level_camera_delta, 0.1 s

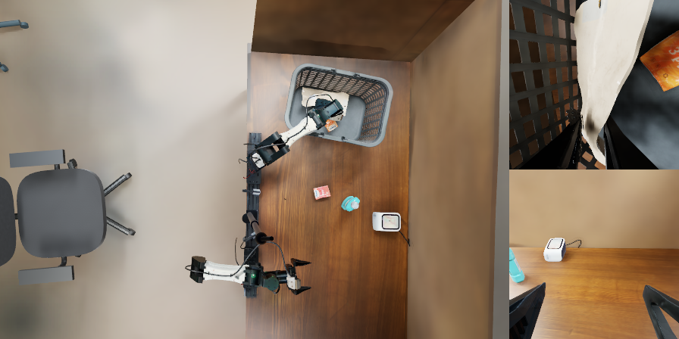R 291 1824 -442, 100 6 4, 4 3 -100, 104. L 370 1876 334, 24 84 49, -14 52 -84, 25. Camera 2009, 3 100 2, 100 -3 0

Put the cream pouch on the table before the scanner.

R500500500 L500500498499501500494
